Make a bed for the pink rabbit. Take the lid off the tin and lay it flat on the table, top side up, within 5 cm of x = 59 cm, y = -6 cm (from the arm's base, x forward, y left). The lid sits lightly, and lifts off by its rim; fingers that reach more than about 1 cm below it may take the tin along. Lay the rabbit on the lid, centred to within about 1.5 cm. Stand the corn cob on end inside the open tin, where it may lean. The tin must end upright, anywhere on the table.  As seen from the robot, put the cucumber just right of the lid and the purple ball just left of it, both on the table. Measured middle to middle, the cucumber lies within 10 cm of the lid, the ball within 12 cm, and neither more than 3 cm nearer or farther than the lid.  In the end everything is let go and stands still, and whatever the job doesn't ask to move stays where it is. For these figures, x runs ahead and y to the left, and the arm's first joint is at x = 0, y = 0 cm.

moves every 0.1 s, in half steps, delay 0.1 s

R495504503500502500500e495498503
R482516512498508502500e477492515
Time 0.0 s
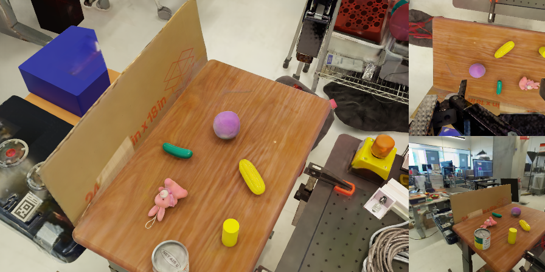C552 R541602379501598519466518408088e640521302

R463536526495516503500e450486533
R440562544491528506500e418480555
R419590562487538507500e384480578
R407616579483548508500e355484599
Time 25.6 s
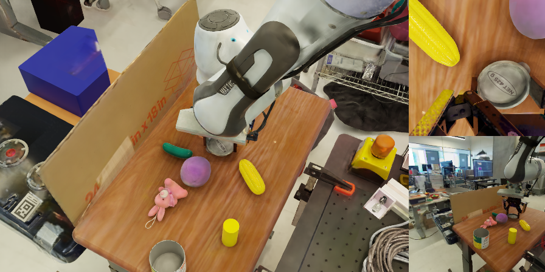C552 R512697403504600501404504529065e568548346

R481516508498498509490
R486514509497500507490
R491512506498500502521
R495506503498500502521
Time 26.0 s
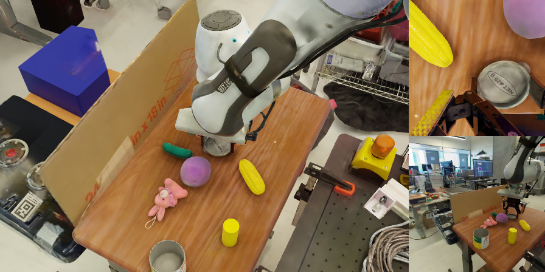C552 R510698405501600500404501528065e568549348

R496502499500500500521
R498498498500500500514
R500496498500500500505
R502496498
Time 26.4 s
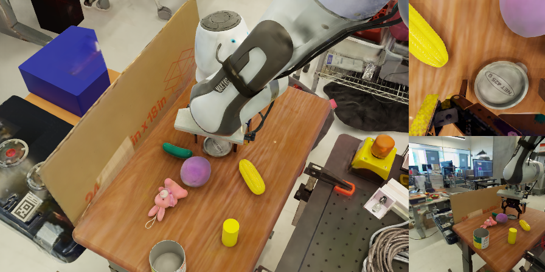C552 R509699405501600500404501528086e568550349

R503498497
R503498497
R503498497
R503498497
R503498497
R503498497
R503498497
R503498497
R503498497
R503498497
R503498497
R503498497
R503498497
R502496498
R502496500
R500496500
R500496500
R502496500
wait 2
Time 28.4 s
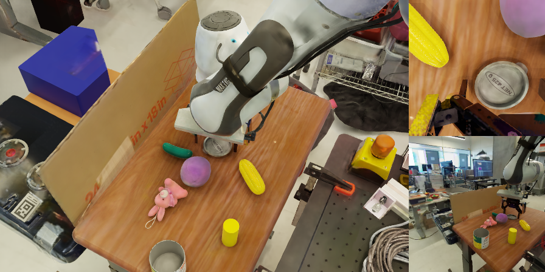C552 R509699405501600500404501528086e568550348

hold
hold
hold
R495462495500502500500
R489424488500504500500
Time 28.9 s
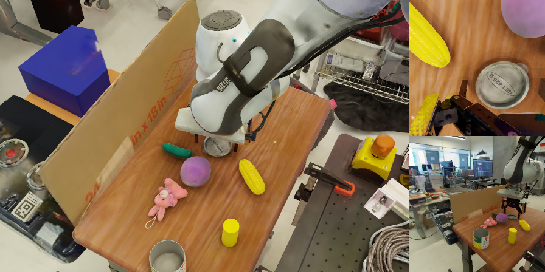C552 R509698404500600500404500528086e569549348

R474404463500514498500
R462400439500524498500
R454424420499530496492
R453454414499532496492
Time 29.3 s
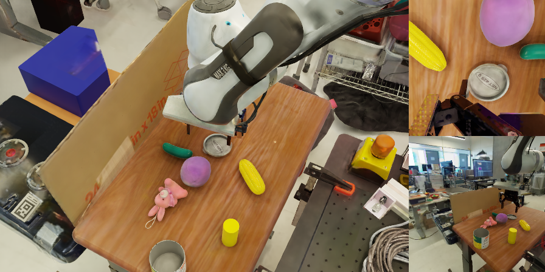C552 R504686400499600500406499535085e571543342

R462480426499528496493
R463492434499530496500
R462496439499532496500
R462496445499530496500
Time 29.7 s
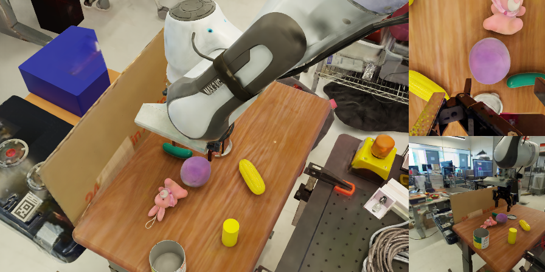C552 R496682387499600500412499548078e571540335

R454496440499530496500
R451496443499530496500
R450496447499528496500
R460498466499522496500
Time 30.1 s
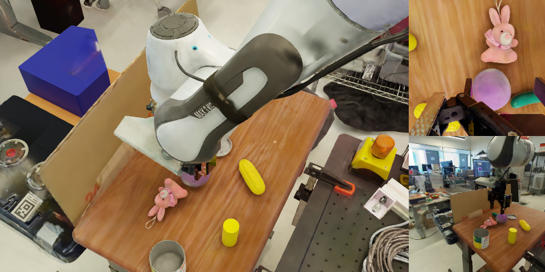C552 R490681377499600499420500559078e569540331

R467510479499518496500
R473522489502514498500
R474528493502512498500
R472532496502512498500
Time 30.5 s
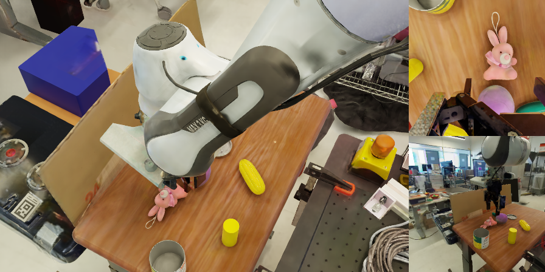C552 R487681371500600499424500565078e568540328

R471534498502510498500
R470532502502508498500
R468532503502508500500
R468530503502508500500
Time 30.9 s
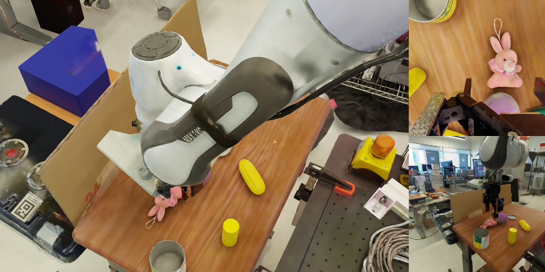C552 R486683368501600498427502568078e566542327

R470530502502508500500
R471524506502506500500
R473522508
R475518509
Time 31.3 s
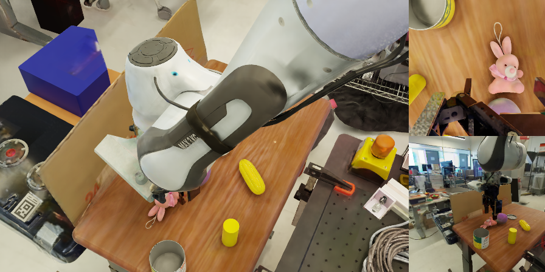C552 R485685367501600498428502570078e565543327

R476516511
R478516511
R478516511
R481516508
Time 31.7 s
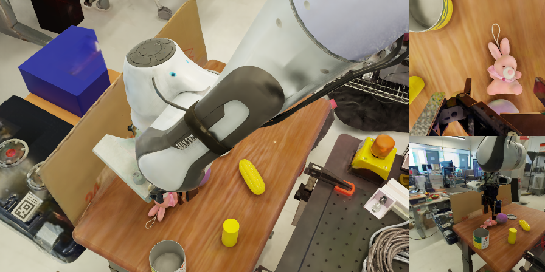C552 R484685368501600498429502570078e564544327

R487514507
R493508504
R497502503
hold
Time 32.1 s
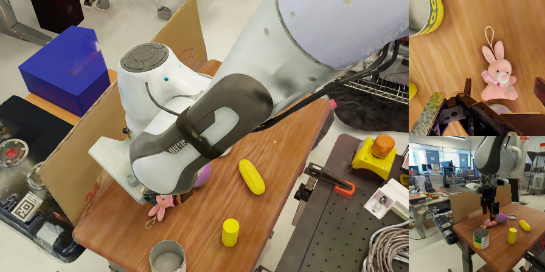C552 R482687369501600499429501571078e562546327

R502494500
R504494499
R506496499
R506496499
R505496497
R505496497
R505496497
R505496497
R502514498
R498530500
R498544500
R496554501
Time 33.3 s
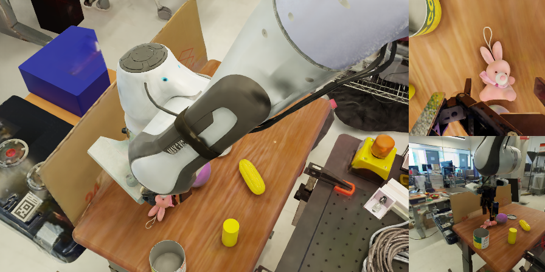C552 R482688369501600499430501571078e562547327

R494556501
R490552500
R486540501
R484528503
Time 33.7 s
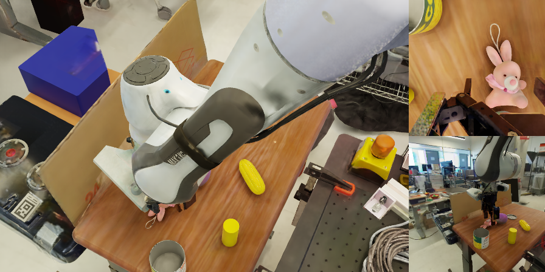C552 R484694368503600499430503571078e560549327

R482518504
R481514506
R480512504
R482514504
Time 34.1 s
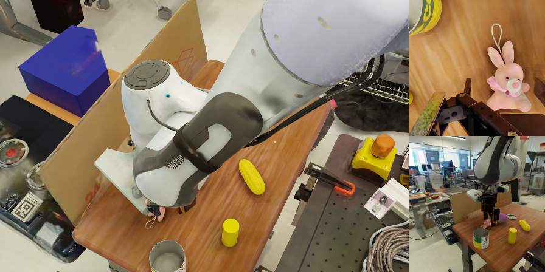C552 R484695368503600499430502572078e559550328

R487514505501498504460
R491512504500500502460
R495508503500500502460
R496502501500500500460
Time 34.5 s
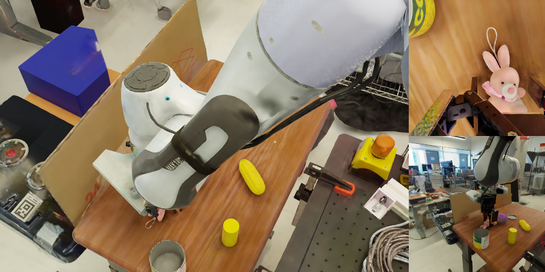C552 R482697369501600499430501571054e558551328

R498498500500500500460
R500496498500500500460
R502496498500500500465
R503498497500500500475
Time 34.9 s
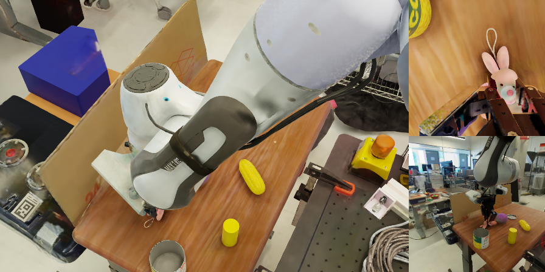C552 R482697369500600500430501571025e558552328

R504498499500500500475
R504498499500500500475
R504498499
R504498499
R504498499
R504498499
R509480496
R515464495
R509440496
R506422499
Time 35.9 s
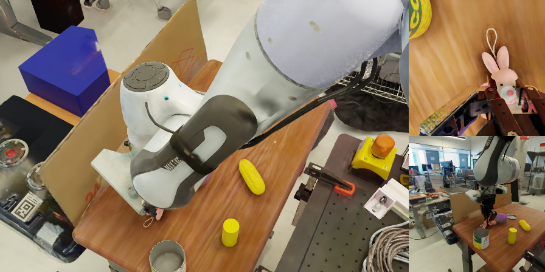C552 R481696369500600500430500571025e558551328

R510434498
R516454497
R522474495501498494490
R523488495500498492490
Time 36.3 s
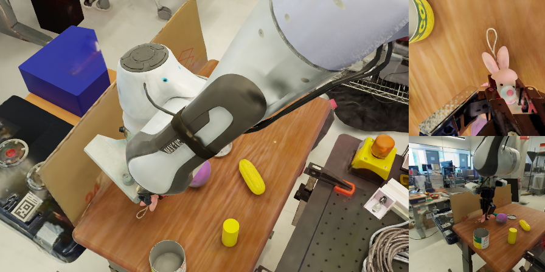C552 R479687369497600499430499572025e561547328

R524494497502498491490
R520492498503498493490
R516490499503498495490
R512490497
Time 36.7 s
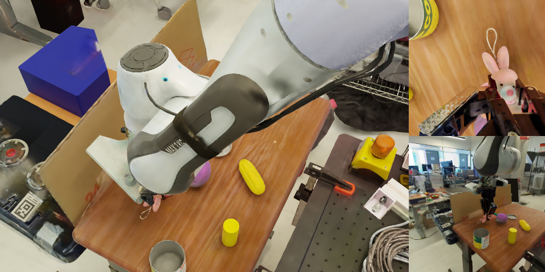C552 R481688369499600499430500571025e562547327

R506492499
R502496500
R500500502
hold
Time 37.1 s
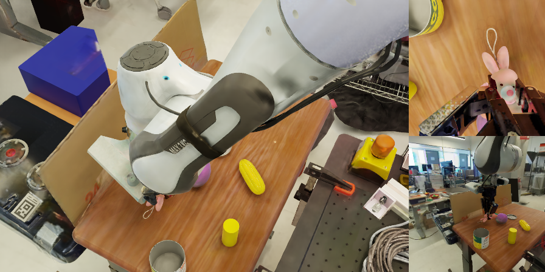C552 R482686368500600500429501570025e563546327

hold
hold
hold
hold
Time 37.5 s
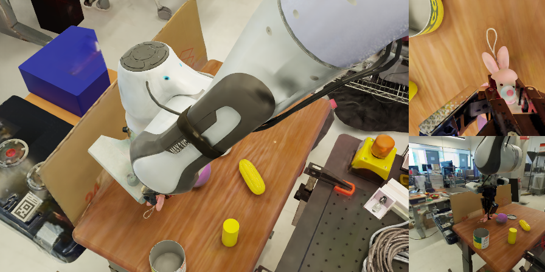C552 R482686368501600500430501571025e563545327

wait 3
R501466506500492500490
R505430513500484500490
R513422522498470500490
R522424528498458500490
R531446532496450501490
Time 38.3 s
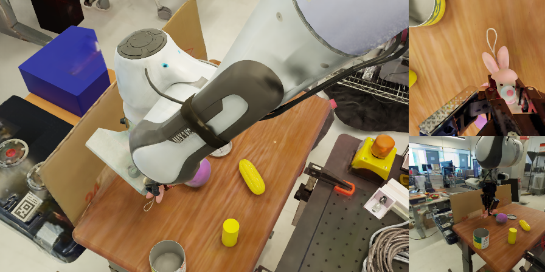C552 R482680371501600501424500565025e565543327

R538468533496446499490
R540486532496444499490
R535494527496444499490
R532500526496442501490
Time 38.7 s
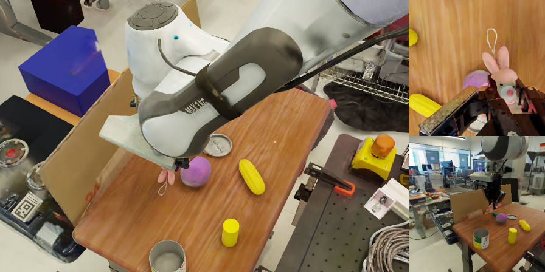C552 R487675378501600501409501541025e570539330

R530500524496442501490
R528502527497442503490
R527502529497444503490
R525502531499444504490
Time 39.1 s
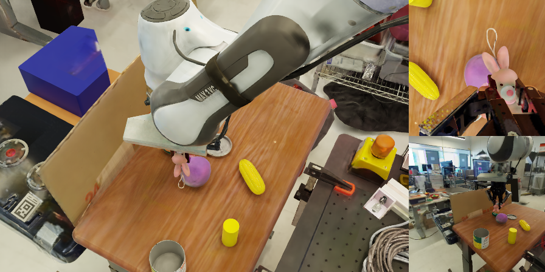C552 R491676382503600500402503518025e571539333

R523502532499444504490
R521504532499442504490
R521504532499442504490
R519504533499442506490
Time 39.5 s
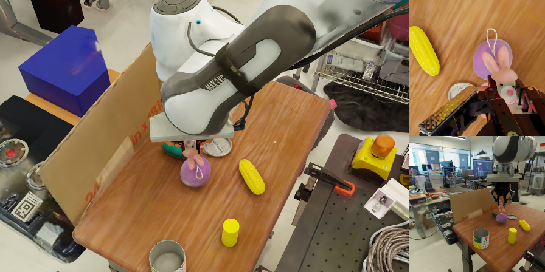C552 R496677387504600501401504491025e573539336

R519506533497444507490
R519506533497444507490
R520508535499444506490
R520508535499442506490
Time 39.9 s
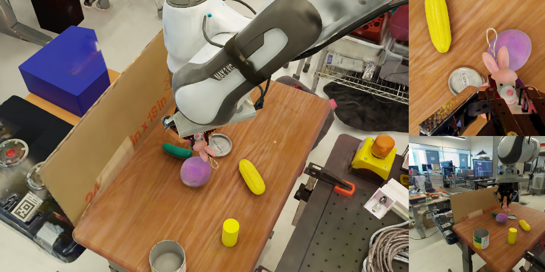C552 R500678392503600500407503464025e575539340

R520512535499442506490
R518516535499442506490
R516520537499444506490
R516528537499444506490
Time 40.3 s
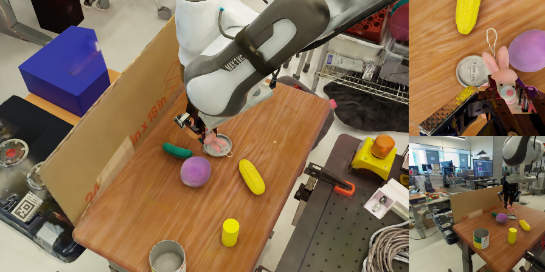C552 R504679397503600500420503440025e577539344

R515536540499444506490
R507548533499452506490
R500552529501464506490
R492552522501472506490
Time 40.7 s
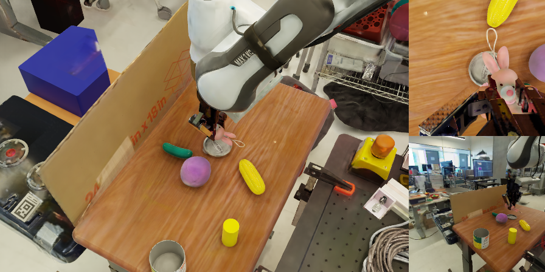C552 R509683402503600500437502422025e578541348

R487548517501478506490
R485540516499482506490
R483532518499486506490
R483528518499490506490
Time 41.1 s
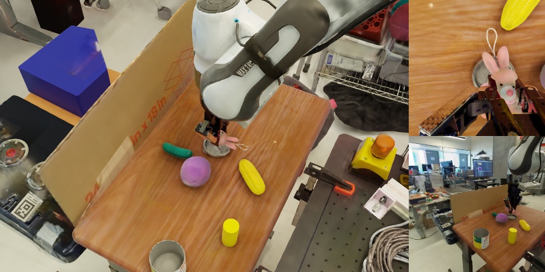C552 R510689402503600500445502416025e576543350

R481526516501492506490
R483528514501494506490
R482528512501496506490
R480524512501496506490
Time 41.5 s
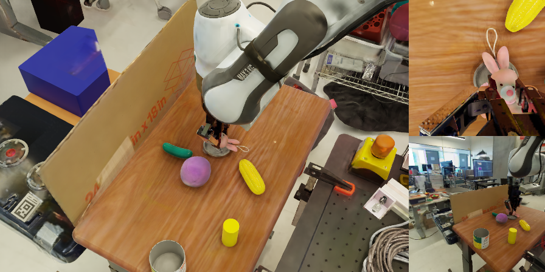C552 R511691403503600501447502415025e576544351

R480518512501496506490
R480512512501496506490
R481510514499496506490
R481510514499496506490
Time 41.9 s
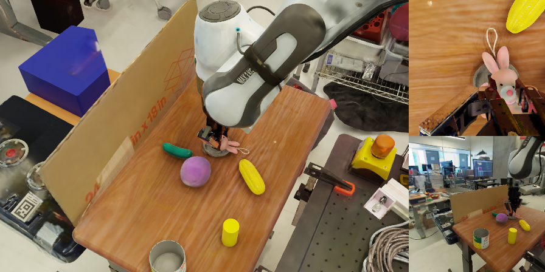C552 R511693402503600501447502415025e575545352

R481510514499496506490
R482510512
R488508509
R493506504
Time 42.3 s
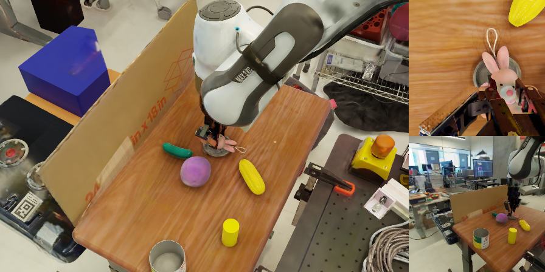C552 R509694404501600501448501415025e575546353

R496502501
hold
R499498496
R501496496
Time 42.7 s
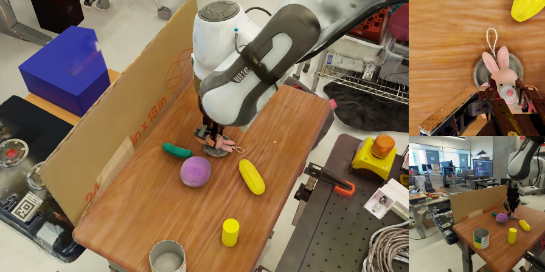C552 R508694404500600501449501414025e575547354

R502498498
R502498498
R502498498
R502498498
R502498498
R502498498
R502498498500500500540
R503498497502500500540
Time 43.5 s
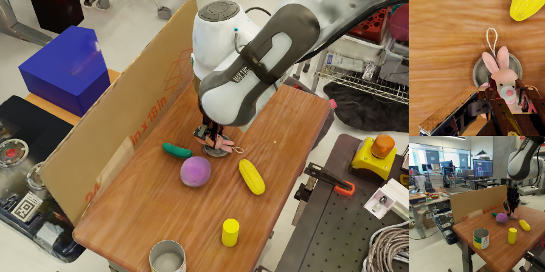C552 R508694404500600500448500414025e575547354

R503498497502500500540
R503498497502500500540
R503498497502500500536
R503498497500500500527
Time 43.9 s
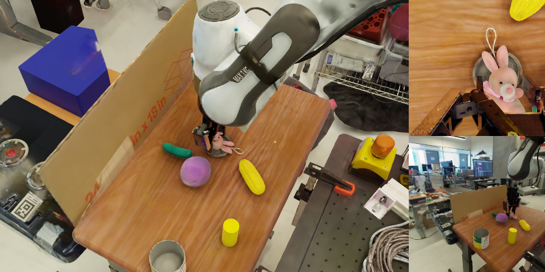C552 R508694404500600500448500414058e575547354

R503498497500500500518
R504498499500500500509
R504496499
R502496500
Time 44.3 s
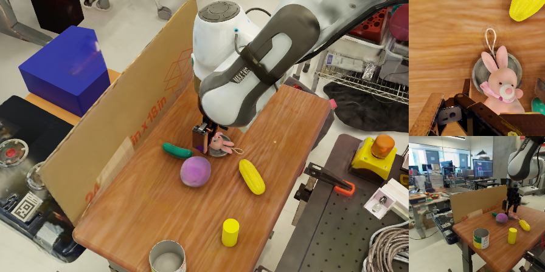C552 R508694404500600500448500414081e575547354

R502496500
R502496500
hold
hold
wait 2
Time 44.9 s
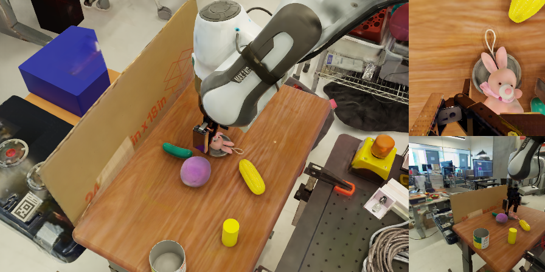C552 R508694404500600500448500414081e575546353

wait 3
R489466498
R479432496500496500500
R455422489500492498500
R437422481499486496500
R434442479497486497500
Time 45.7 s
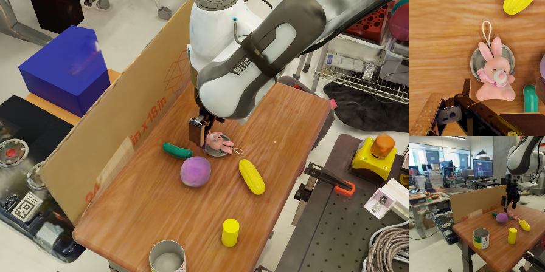C552 R505687404499600502450501413081e576544351

R424472480497484497470
R425496485497484497470
R428510491497486495473
R445518500499490494483
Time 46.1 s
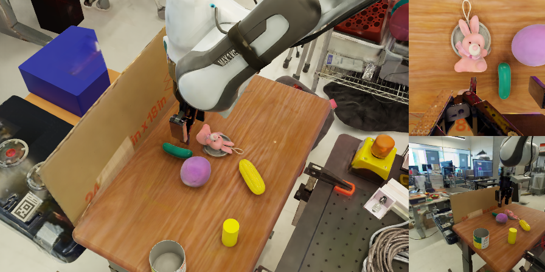C552 R495679399498600502456501410062e576543348

R459536507499492494493
R472546510499494494500
R478552511499496494500
R480548512499496496500
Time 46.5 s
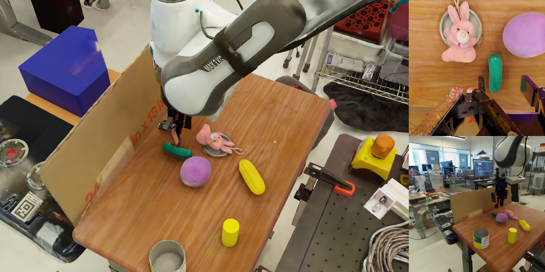C552 R490682398498600501459500409049e573545349

R478542513
R478538513
R476536511
R476536511
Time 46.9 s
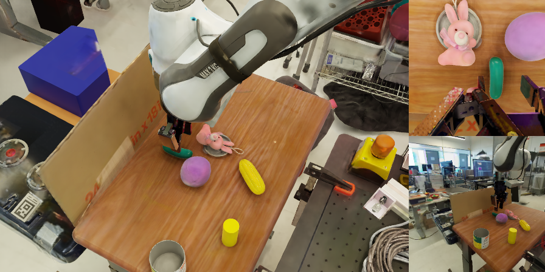C552 R490686398500600500460500409049e571548350

R476536511
R476530513
R478526513
R478520513
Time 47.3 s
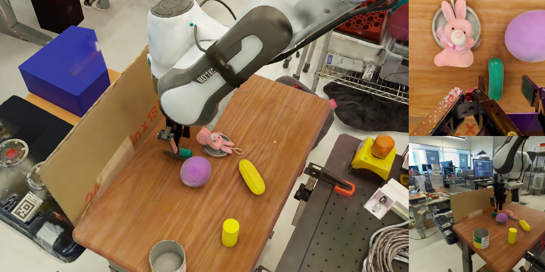C552 R489688398500600499460499408049e570550351

R480518512
R480518512
R482518512
R484518512
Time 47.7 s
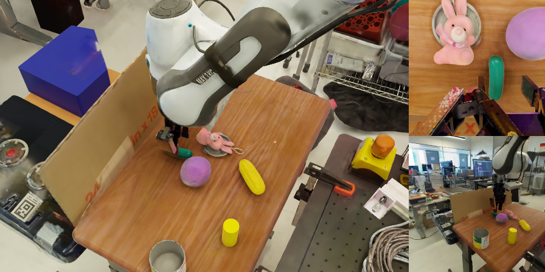C552 R488689398500600500461500408049e569551351

R490514508
R495508505
hold
R502496502
